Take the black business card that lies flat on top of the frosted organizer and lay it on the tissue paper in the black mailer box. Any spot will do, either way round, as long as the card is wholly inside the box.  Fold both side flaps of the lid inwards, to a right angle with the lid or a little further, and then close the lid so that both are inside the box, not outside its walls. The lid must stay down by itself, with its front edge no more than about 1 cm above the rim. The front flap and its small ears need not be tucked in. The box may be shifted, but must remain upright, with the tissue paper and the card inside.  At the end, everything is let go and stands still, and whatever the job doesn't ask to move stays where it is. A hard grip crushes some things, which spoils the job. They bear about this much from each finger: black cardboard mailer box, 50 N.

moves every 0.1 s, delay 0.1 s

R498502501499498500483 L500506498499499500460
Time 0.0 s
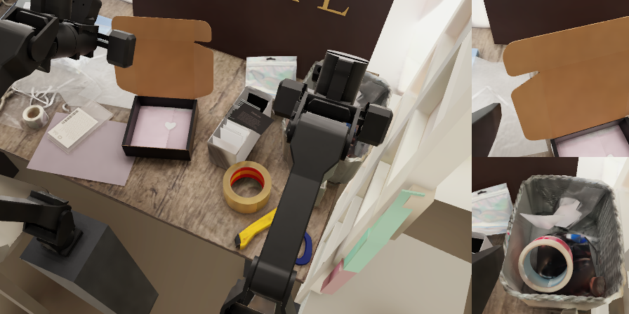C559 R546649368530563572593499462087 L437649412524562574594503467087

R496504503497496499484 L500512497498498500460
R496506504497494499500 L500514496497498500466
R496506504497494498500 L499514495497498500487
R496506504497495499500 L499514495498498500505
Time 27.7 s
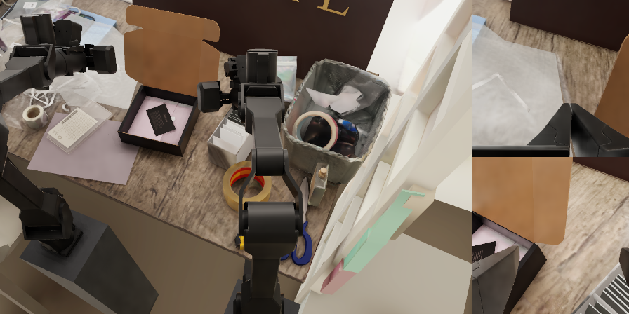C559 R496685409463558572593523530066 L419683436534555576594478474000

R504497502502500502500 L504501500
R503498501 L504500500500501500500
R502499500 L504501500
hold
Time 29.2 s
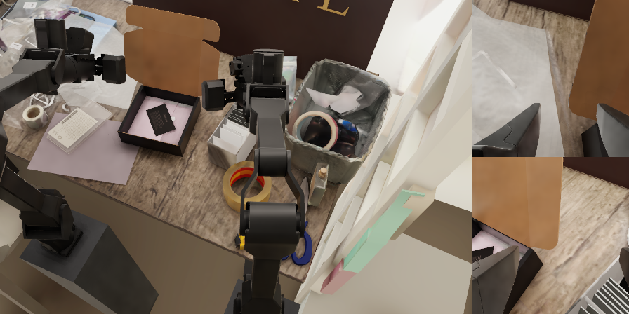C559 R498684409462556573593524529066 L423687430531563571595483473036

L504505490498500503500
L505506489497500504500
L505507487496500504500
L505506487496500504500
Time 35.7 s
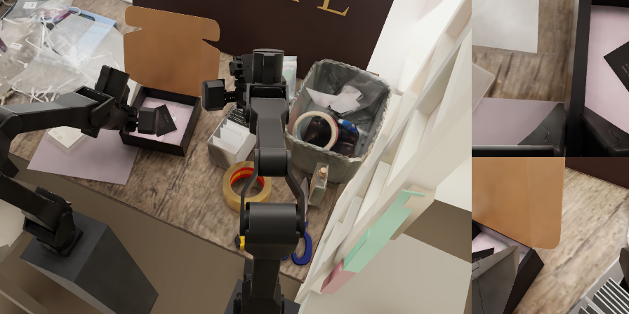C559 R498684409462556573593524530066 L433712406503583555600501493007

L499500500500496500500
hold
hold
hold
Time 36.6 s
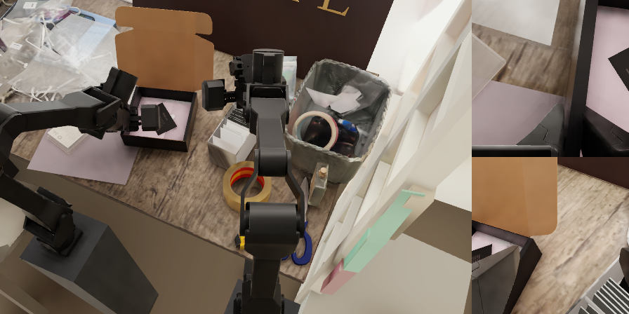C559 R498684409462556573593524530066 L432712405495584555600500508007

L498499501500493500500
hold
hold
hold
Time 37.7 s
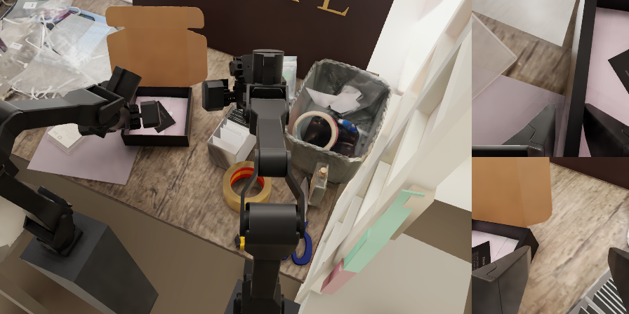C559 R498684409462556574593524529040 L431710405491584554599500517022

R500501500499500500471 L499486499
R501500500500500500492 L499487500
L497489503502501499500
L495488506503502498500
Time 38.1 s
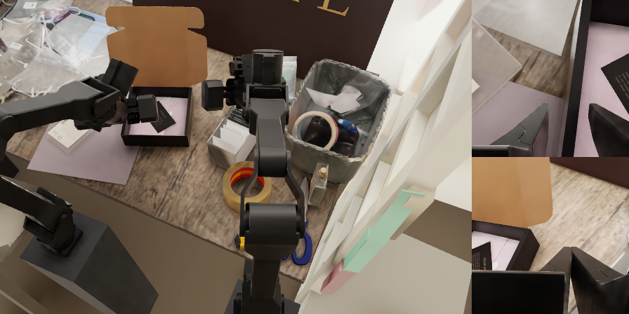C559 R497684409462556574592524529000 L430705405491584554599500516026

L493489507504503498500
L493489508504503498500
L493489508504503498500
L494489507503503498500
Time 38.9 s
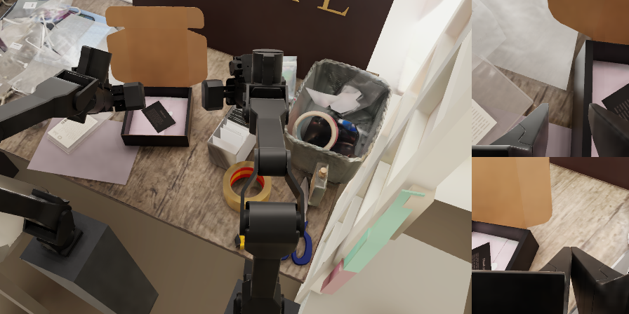C559 R497684410462556574592524529000 L425697411500578562599493509026

R497500511 L493492509505504497500
R497500511502499500500 L492492509504504497500
R496500510 L491493509504504497500
R498501507 L494495507503503498500
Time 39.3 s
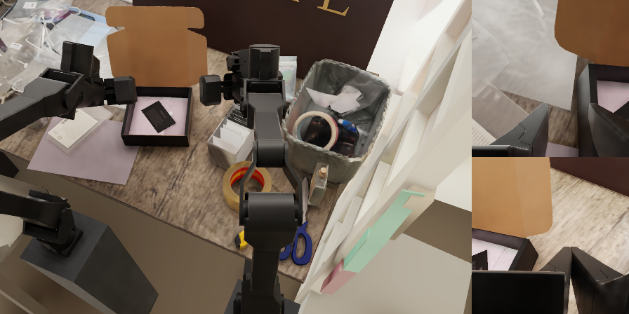C559 R496684414461555574592524531000 L423694414505575566599490504026

R497500507 L495494507504503498500
R497500509501500500500 L493494508504503498500
R497501510 L491493509504503497500
R497500510501499500500 L492493509504504498500
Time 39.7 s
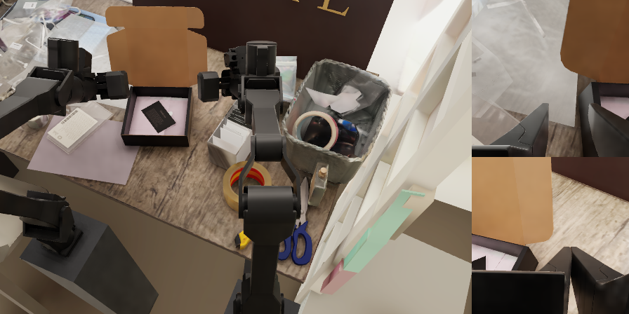C559 R494685417461554575592523532000 L419691418511570570599486498026

R497500509 L493493509504504498500
R497500509501499500500 L493493509504504498500
R497500507 L494494507504503498500
R498500507501500500500 L495495506503503498500
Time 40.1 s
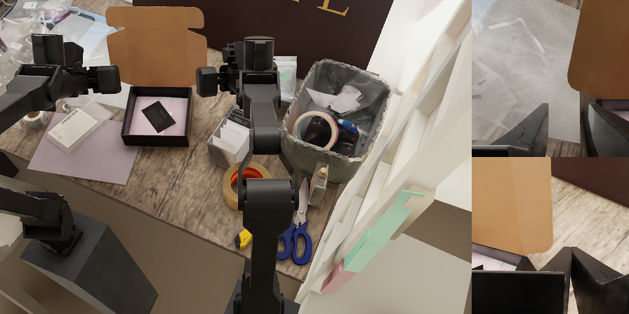C559 R493685421460553575592523533000 L416688421517566573598483493026

R498500506 L496496506503502498500
R497501506 L496496505503502499500
R498500505501500500500 L496497505502502499500
R499500505 L497498504501502499500
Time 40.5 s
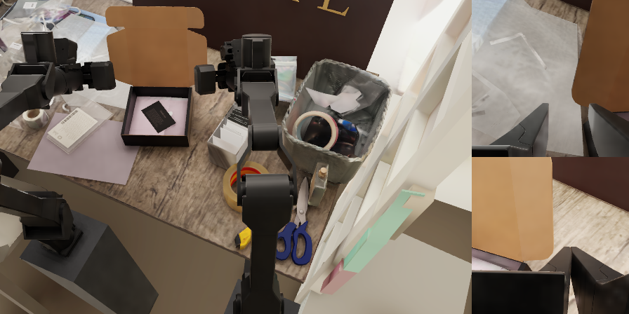C559 R492685423460552575591523533000 L415686423520562576598481490026

R499500504 L497497504502502499500
R499500504 L497497503
R499500503501499500500 L497497503502501499500
R499500503 L497497503
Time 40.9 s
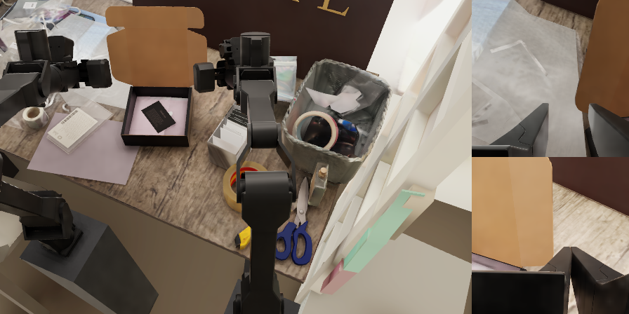C559 R492685425459552575591522534000 L413685425523560577597480487026

R499500503 L498499503501502499500
R498500503 L498498503
R499501503 L498498503501502499500
R499500503 L498498503502501499500
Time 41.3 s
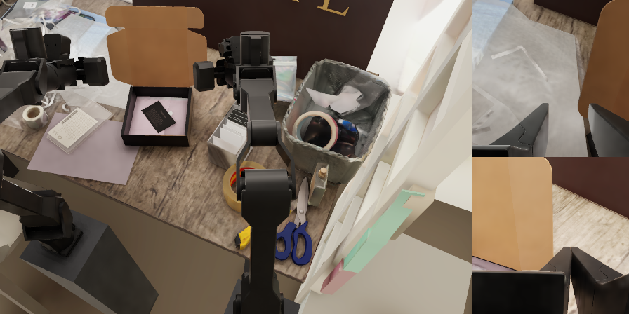C559 R491685426459551575591522535000 L412684426525559577597479485026

R499500503 L497498503
R499500503 L497498503502501499500
R499500503501500500500 L497498503
R500500503 L498499502501502499500
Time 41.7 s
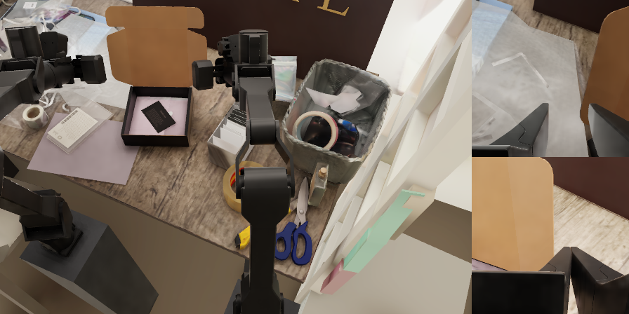C559 R491686427459551575591522535000 L411683428526556578596478483026

hold
hold
hold
hold
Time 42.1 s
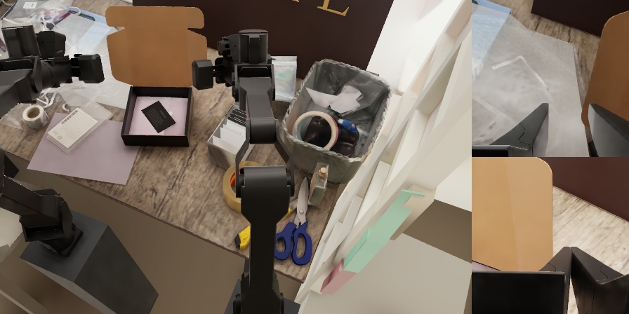C559 R490686428459551576591522535000 L411683428528556578596478482026

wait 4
R498502505 L503502505500500500474
R497505510500499500500 L505504510500501500474
R496507513 L506505513500502500489
R496506513 L505505513501502500500
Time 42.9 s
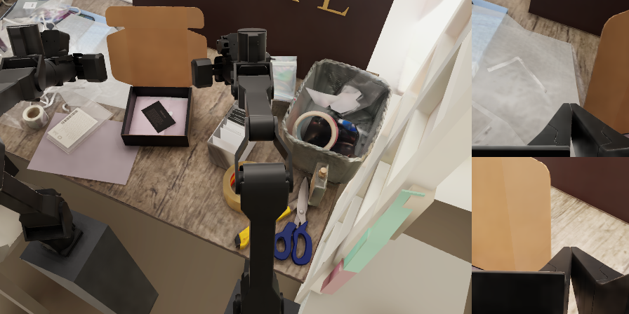C559 R490687431458551576591522535000 L412684430529556578596478481000

R497505510 L504504511
R496505509 L505504511500502500500
R496506511500499500500 L506504512
R496507512 L506505513500502500500
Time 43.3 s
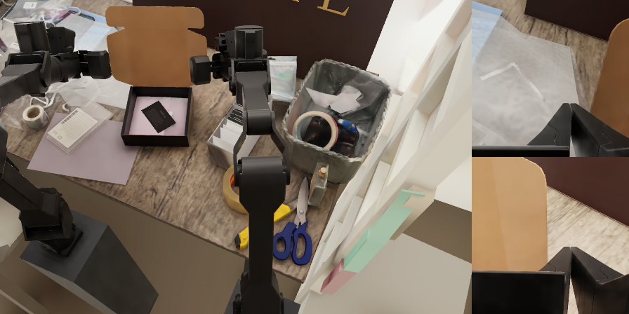C559 R488689435458550575591522536000 L414686435531556577595478478000

R495507512 L506505513501503500500
R496505509 L505504510
R496505509500499500500 L505504509
R496506510 L506504511500502500500
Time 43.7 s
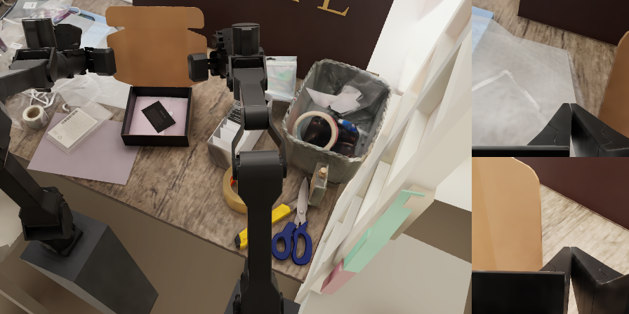C559 R487691439457550575590522537000 L416688439533555577594478476000

R495506511500499500500 L505505513
R494506511 L506506513
R495504508 L504504508500501500500
R494500500500498500500 L507500502500502500500
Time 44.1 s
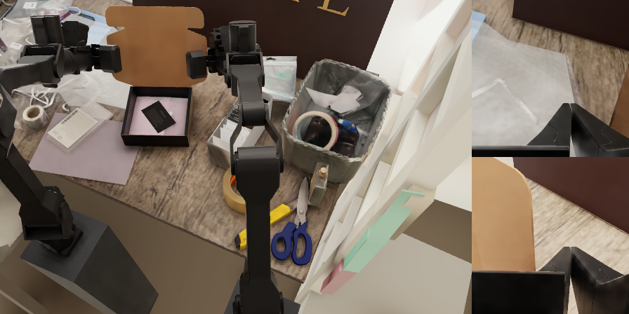C559 R485694443456550575590522538000 L419691444534556576594478474000

R491498494 L511498497500503500500
R491498494500498500500 L509498497
R494497492 L505496494
R494495489500498500500 L505495489500502500500
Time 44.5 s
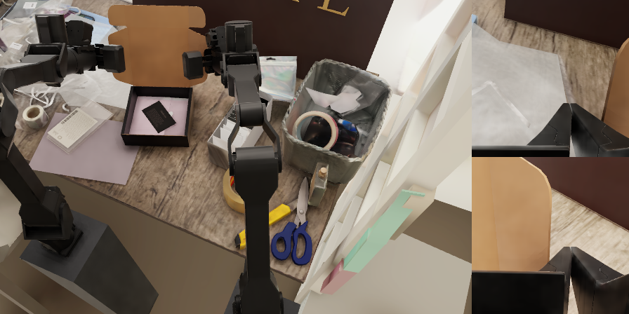C559 R482693442455550574589522539000 L421690443536556575593478472000

R495494487 L505494487
R496494489 L504495488
R496496490499499500500 L504495490
R495497491 L504496491500501500500
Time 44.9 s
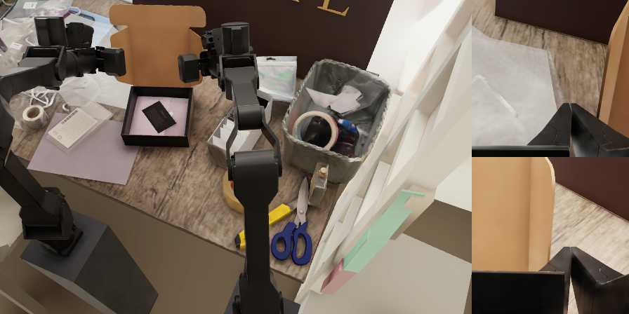C559 R480691438454550573589522541000 L423688439537556574593478470000

R496496492500498500500 L504497492
R496497493 L503497493500502500500
R496497494 L504497493
R496498494 L504497494
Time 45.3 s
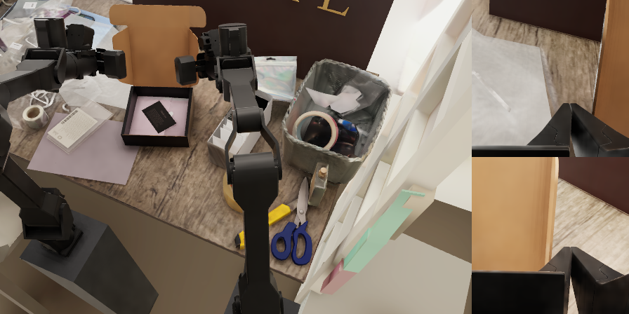C559 R478689435452551572588522542000 L425686436538555574592478469000

R497498494 L503497494
R499500496 L501498497
R498500497 L502499497
R497498497500499500500 L502499497500501500500
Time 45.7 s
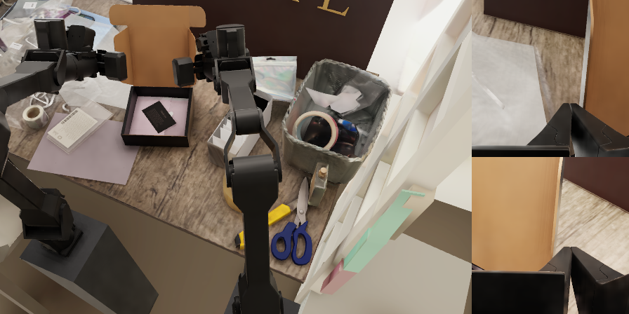C559 R477689433452551572588522543000 L426686434539555574592478468000

R497498496 L503498496
R497498496 L503499497
R497500496 L503499496500501500500
R497499496500499500500 L502499496
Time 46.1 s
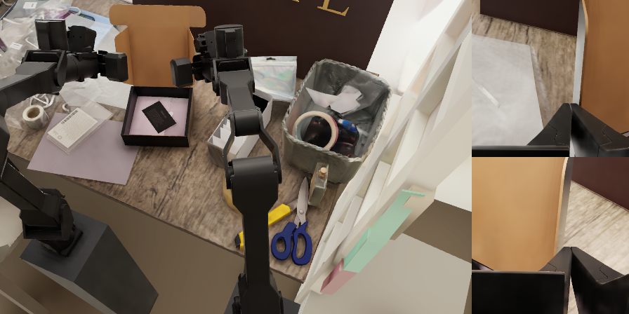C559 R476688432452551571587522543000 L427685433540555573592478467000

R498499497 L502498496
R498499497 L503498496500501500500
R497499496 L503498497
R497498496500499500500 L503499496499502500500
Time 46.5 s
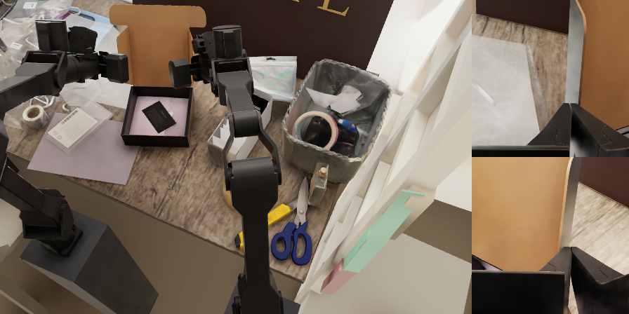C559 R475687431451551571587522544000 L428684431540555573591478466000

R497498496 L503498496
R498499498 L502499498
hold
hold
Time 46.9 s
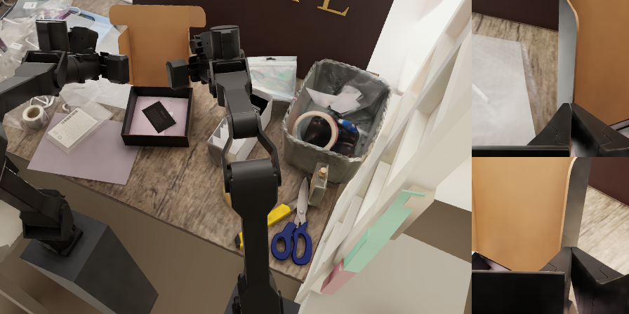C559 R474687430451550571587522545000 L429684430542556572591477465000

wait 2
R500500500 L501500501
R499500501 L503500502
R497501501 L504501502
R497501502 L504501502
R498502502 L503501501
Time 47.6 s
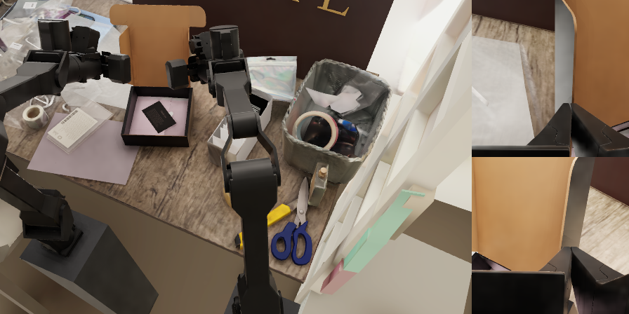C559 R473687430451550571587522545000 L430684431542556572591478465000

R498501502 L503501502
R497501501 L504502502
R497501501 L505502502
R498501502 L505502502
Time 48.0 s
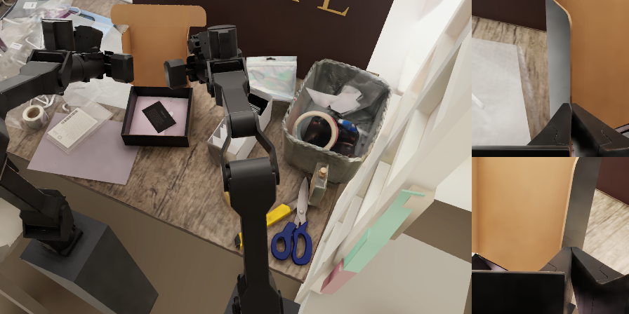C559 R473687431451550571587522545000 L431684431542555572591478464000

R498502502 L504502501
hold
hold
hold
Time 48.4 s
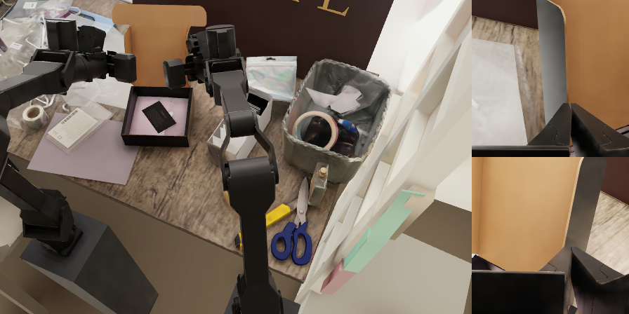C559 R472687431451550571587522545000 L432685432542556572591478465000

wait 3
L500502501
L500503503
L501503504
L501502504
L501503503
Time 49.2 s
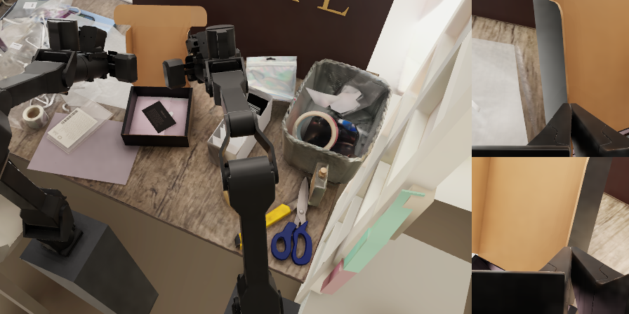C559 R472688431451550571587522545000 L433686433542556572591478465000

L501502502
hold
hold
hold
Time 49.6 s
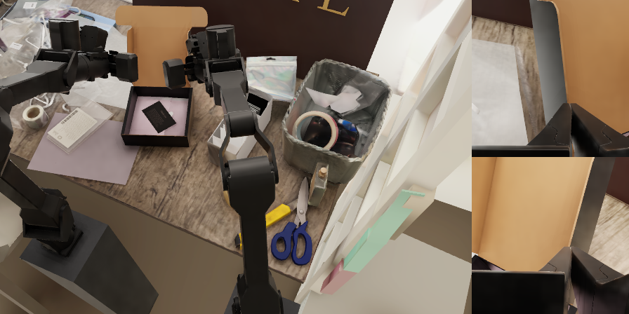C559 R472688431451551571587522545000 L433686433542556572591478465000

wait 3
R505499504501500500500 L495498502
R508497508502501500500 L490495504498499500500
R511496510503501500500 L487493505496499500500
R510496510504501501500 L488493505496499501500
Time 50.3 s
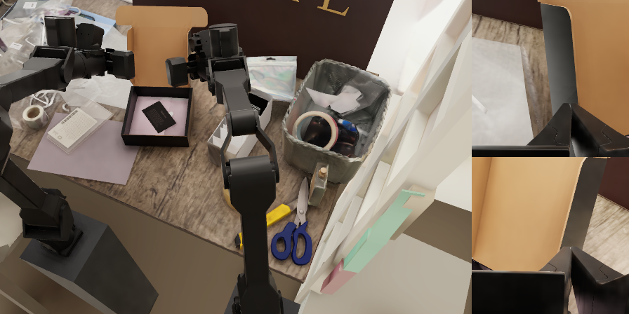C559 R474687433451550572587522544000 L430685435541557571591477466000

R506500512 L494498508
R500503513500500500500 L499503512498501500500
R498504514 L501505513
R497504514 L501504514
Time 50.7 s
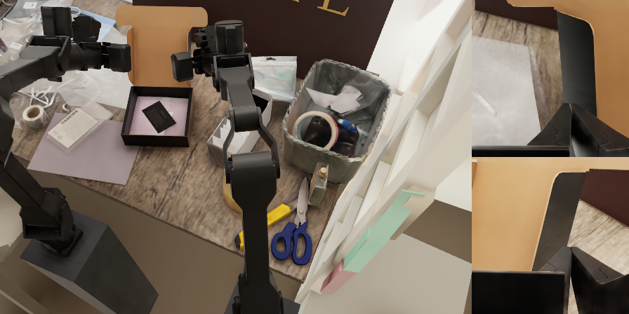C559 R476688438452548574587521544000 L428685438541560569591476467000

R499503509 L501503509499500500500
R499502509499499500500 L502503509
R498503512 L502504510498501500500
R497504514499499500500 L502506513
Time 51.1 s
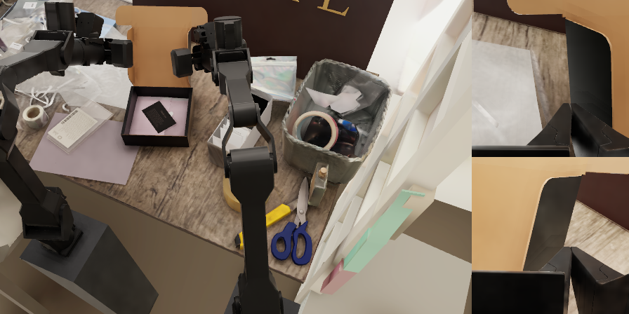C559 R475689442451548573587521544000 L429687442541561568591476467000

R497505514 L503505513
R498503509499499500500 L502504509499501501500
R498503509 L502504509
R497504511499500499500 L503504511
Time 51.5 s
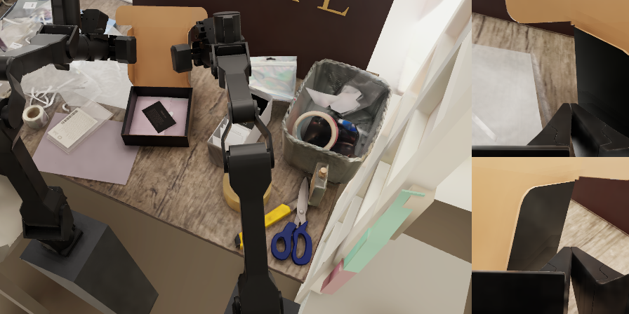C559 R474691447451550572587522544000 L430689447541563566591475466000

R497504514498500499500 L503506513499501500500
R497503514 L503506513
R499502510 L502503509
R496499505 L504499506
